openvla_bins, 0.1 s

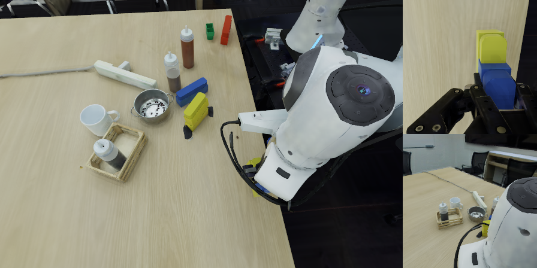R 156 113 515, -3 45 89, 99 -9 8, 32. Camera 621, 1 -45 -89

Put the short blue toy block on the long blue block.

122 120 129 128 131 134 0
